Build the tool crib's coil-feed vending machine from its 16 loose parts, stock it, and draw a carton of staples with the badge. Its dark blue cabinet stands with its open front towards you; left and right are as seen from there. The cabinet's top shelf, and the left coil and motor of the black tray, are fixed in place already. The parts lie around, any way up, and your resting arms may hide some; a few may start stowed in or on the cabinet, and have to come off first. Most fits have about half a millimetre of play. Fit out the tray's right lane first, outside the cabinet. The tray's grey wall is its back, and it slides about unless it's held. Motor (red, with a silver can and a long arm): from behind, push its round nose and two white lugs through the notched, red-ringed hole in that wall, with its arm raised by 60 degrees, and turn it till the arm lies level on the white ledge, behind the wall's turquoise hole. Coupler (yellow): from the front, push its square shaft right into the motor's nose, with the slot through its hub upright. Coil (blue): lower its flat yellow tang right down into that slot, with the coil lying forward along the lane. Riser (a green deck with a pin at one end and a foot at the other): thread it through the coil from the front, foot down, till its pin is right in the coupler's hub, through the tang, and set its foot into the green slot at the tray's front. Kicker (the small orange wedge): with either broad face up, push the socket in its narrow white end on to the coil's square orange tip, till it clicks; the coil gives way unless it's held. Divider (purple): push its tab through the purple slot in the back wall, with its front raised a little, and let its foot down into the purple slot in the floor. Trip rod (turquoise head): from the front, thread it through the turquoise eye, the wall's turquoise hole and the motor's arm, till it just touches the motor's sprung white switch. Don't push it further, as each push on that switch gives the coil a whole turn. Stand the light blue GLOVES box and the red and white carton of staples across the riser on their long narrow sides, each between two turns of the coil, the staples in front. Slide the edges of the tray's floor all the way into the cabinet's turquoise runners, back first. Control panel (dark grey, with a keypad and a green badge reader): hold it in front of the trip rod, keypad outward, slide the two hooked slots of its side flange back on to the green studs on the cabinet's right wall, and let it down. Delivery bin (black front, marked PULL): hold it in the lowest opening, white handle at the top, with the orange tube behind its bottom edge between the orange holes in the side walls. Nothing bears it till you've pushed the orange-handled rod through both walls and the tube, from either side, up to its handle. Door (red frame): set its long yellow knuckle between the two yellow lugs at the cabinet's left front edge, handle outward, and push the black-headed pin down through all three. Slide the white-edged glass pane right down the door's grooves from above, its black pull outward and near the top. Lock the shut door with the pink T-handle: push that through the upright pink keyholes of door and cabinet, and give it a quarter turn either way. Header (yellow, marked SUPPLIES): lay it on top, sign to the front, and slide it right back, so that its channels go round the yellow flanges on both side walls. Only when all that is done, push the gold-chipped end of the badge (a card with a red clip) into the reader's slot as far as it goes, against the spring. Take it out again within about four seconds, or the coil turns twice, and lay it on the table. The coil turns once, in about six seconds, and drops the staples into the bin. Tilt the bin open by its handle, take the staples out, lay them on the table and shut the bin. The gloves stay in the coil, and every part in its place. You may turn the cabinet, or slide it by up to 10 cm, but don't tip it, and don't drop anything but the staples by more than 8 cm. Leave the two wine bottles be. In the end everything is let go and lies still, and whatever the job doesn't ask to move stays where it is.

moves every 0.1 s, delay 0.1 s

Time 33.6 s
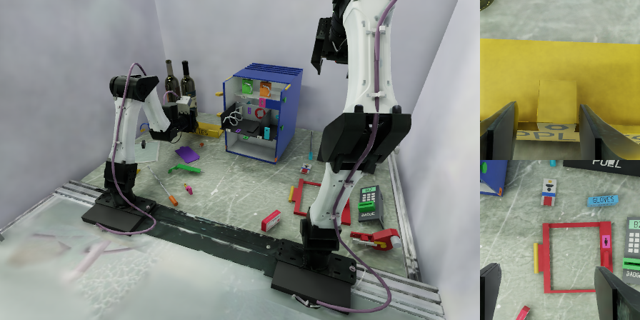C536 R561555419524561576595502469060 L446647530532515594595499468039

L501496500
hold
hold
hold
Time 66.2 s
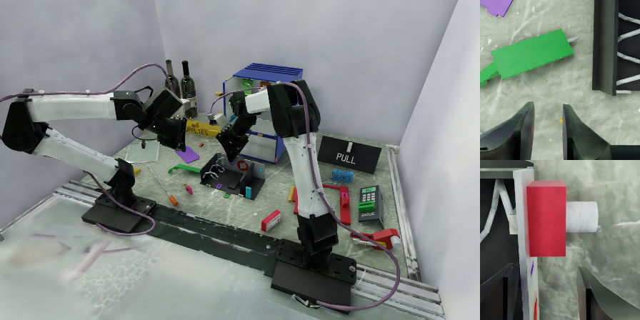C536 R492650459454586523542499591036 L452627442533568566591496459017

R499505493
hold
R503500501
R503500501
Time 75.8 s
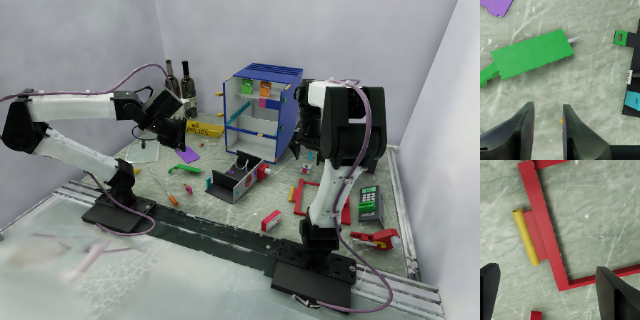C536 R558629426525591533586495449062 L452627442533568566591496459017

R528500467498492503500
R523499474499494503500
R519500473500492502500
R518502471500491502500
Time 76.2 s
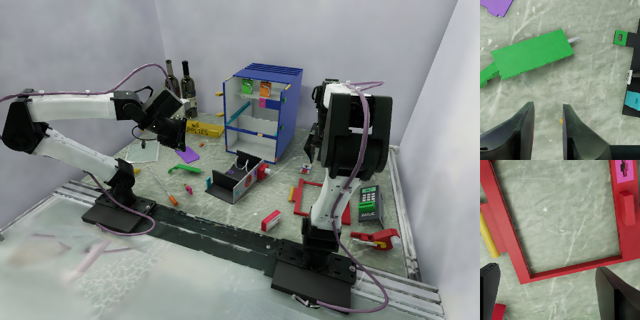C536 R568627419524592532587495451062 L452627442533568566591496459017

R522503465501490502500
R518502472501492501500
R514503472502491500500
R513506470502489500500
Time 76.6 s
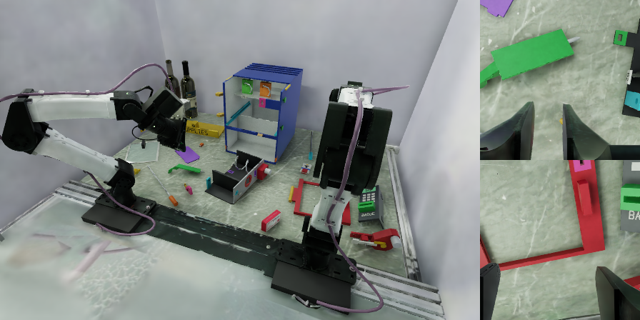C536 R577626410524591534588494454062 L452627442533568566591496459017

R516507463503489499500
R513505471503491499500
R509505473504489497500
R508508472504488496500
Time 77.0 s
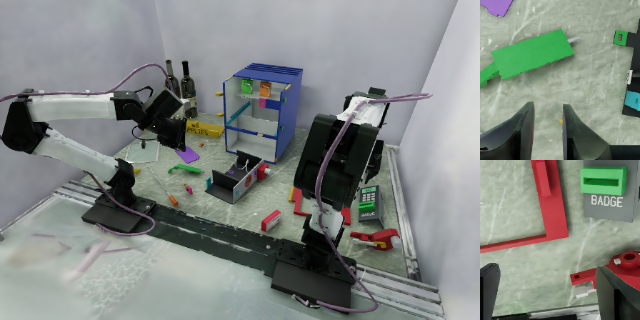C536 R583626399525590536590492457062 L452627442533568566591496459017

R511512464504488495500
R509509473505490496500
R506510476505488493500
R505513475504486491500
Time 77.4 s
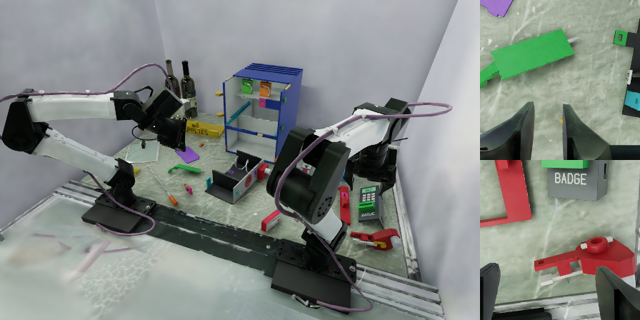C536 R589627387530587538591486460062 L452627442533568566591496459017

R506516469504486488500
R509515466504486482500
R508516469503484479500
R505515482502484483500
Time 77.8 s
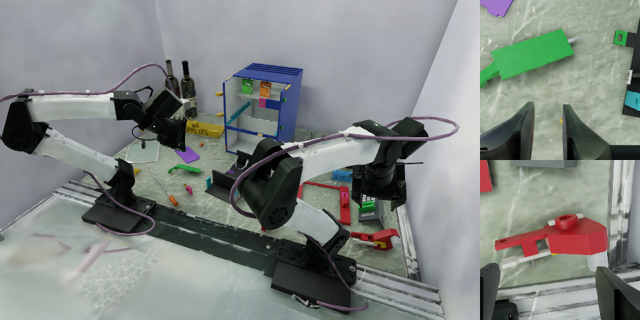C536 R591630373539583539590475464062 L452627442533568566591496459017

R507514486500484480500
R509515489498484479500
R507513493500487482500
R509510493498488481500
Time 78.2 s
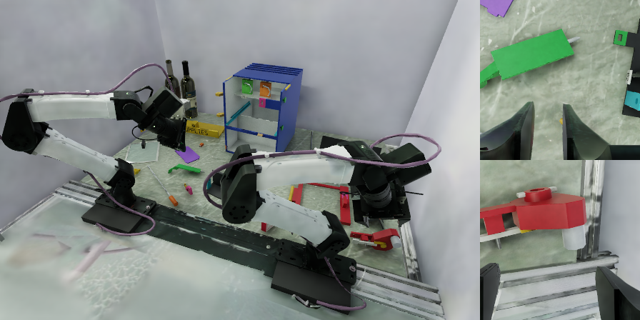C536 R592635364551577538586458470062 L452627442533568566591496459017

R510509497497487482500
R509511496497489481500
R508508499499491486500
R508506503499491487500
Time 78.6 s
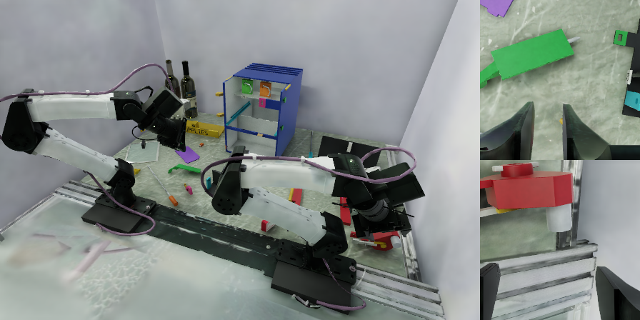C536 R593638358560572535580445477062 L452627442533568566591496459017

R508506505499491488500
R507508503499492489500
R507507501500494490500
R508506502500494490500
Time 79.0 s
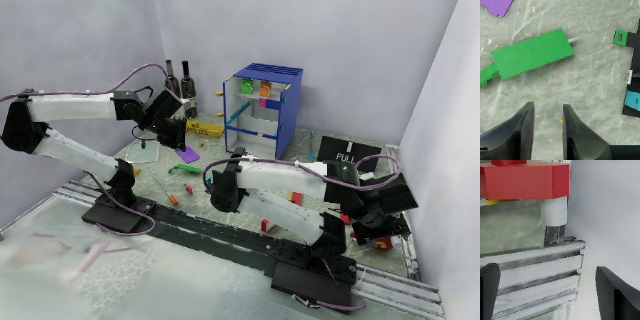C536 R594640356564569534576438483062 L452627442533568566591496459017

R508506503500494490500
R507507504500494490500
R507505505501495492500
R506503506503495493500
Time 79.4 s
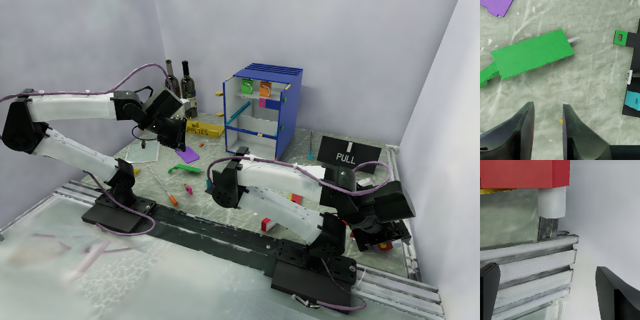C536 R595642354568567531573433486062 L452627442533568566591496459017

R506501508504495494500
R505501509504495495500
R504502510504495496500
R504503510505496497500
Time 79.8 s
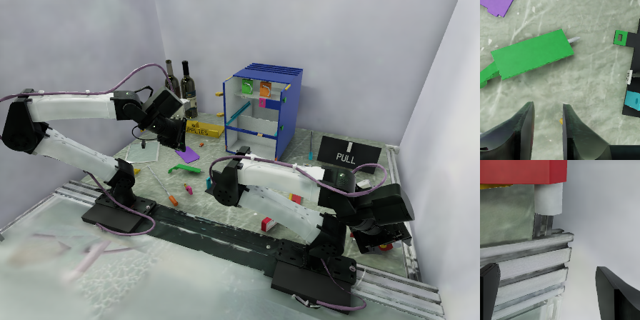C536 R595642353569565531571431488062 L452627442533568566591496459017

R503502508504497497500
R503500506503498498500
R502498504502498498500
R501499502
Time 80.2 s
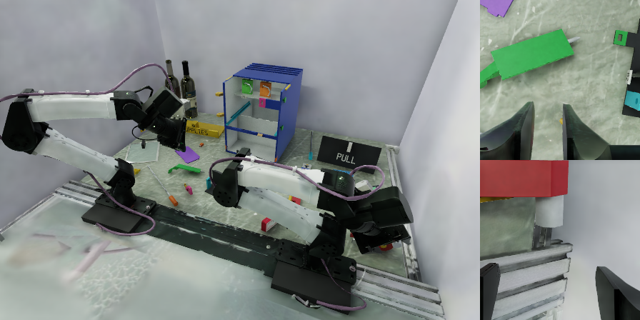C536 R596643355570562535569429488062 L452627442533568566591496459017

hold
hold
R499502499
R499502498
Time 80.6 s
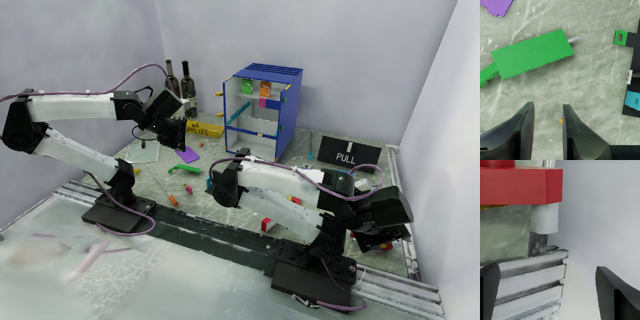C536 R596642356570561537569428488062 L452627442533568566591496459017

R499502499
R499502499
R499502499
R499501499
hold
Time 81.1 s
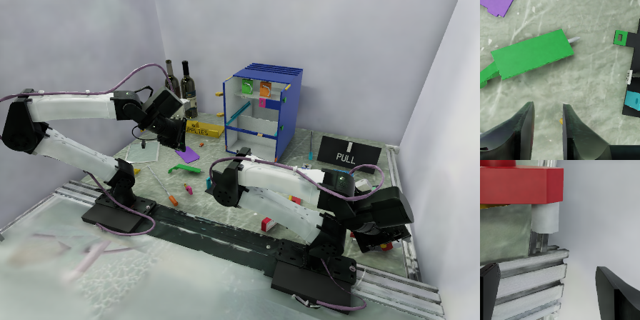C536 R596642356570561537569429488062 L452627442533568566591496459017

hold
hold
R506507504501502501500
R511512508
R512512508
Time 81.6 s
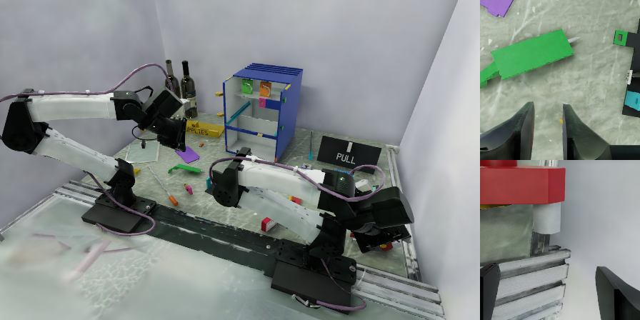C536 R596644357569562538570430488062 L452627442533568566591496459017

R515507502501506499500
R518501496500509497500
R515500495500507497500
R514500498500505497500
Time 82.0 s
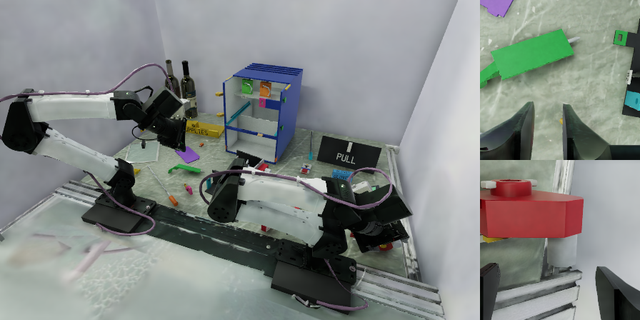C536 R599648360567563539572432488062 L452627442533568566591496459017

R513499497500505497500
R513500498500504497500
R512500500500503497500
R513500500500503497500
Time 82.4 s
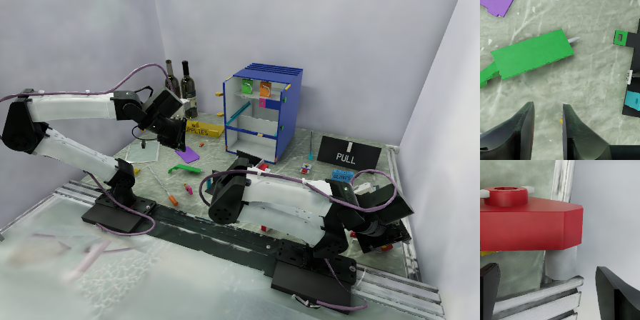C536 R601650360567564539572432487062 L452627442533568566591496459017

R513499501499503496500
R512498500499503496500
R510496498500503496500
R508494497500504496500
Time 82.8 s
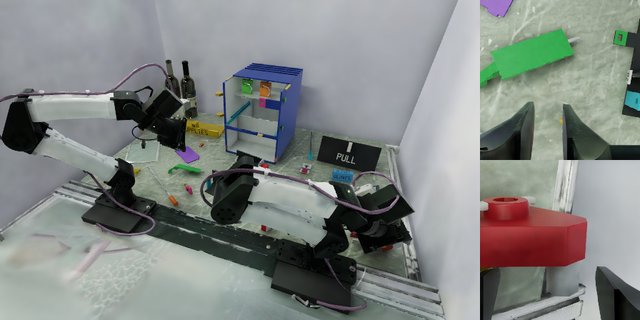C536 R602652361567564539572432487062 L452627442533568566591496459017

R507494497500504496500
R506494498500503497500
R505495498500503497500
R505495499500502497500
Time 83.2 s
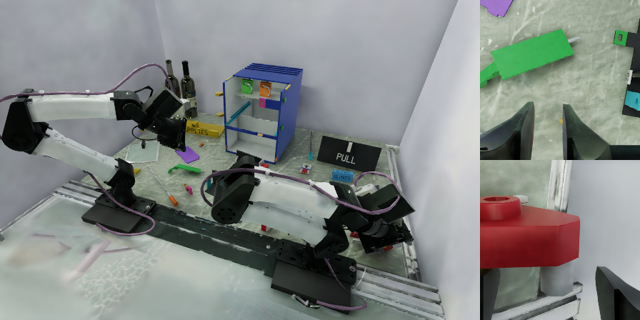C536 R603651361568563537571431486062 L452627442533568566591496459017

R503496499
R502497499
hold
hold
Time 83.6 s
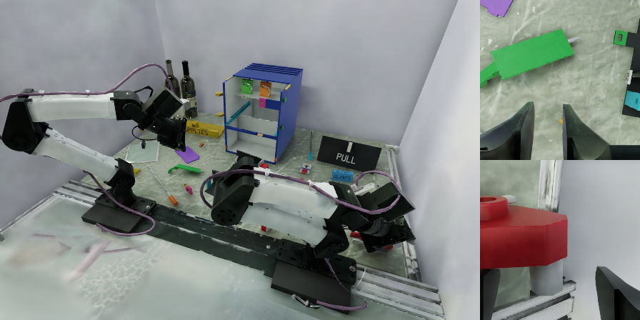C536 R604650361570562536570430485062 L452627442533568566591496459017

hold
hold
R500500500500500500460
R499501500500500500460
R499501500500500500460
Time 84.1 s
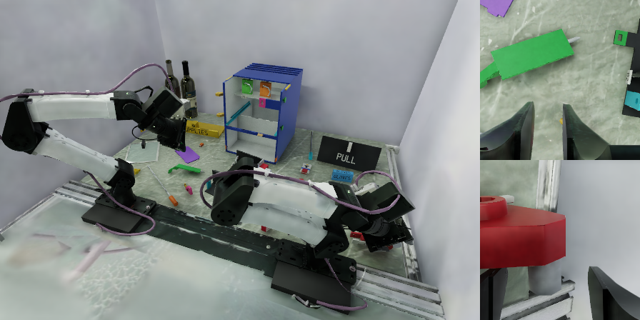C536 R604650361570561536569430485038 L452627442533568566591496459017

R499501500500500500476
R500500500500500501480
R500501500500500501481
R500500500500500501481
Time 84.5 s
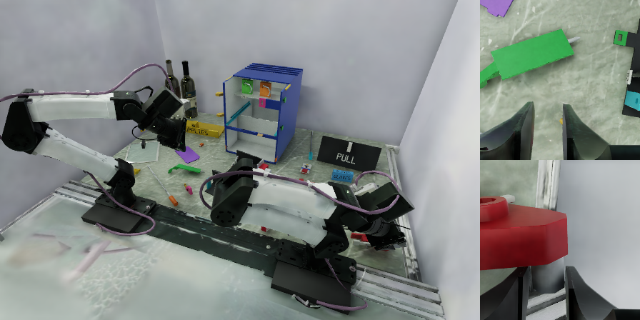C536 R604650361571561536569429485020 L452627442533568566591496459017

hold
hold
hold
hold
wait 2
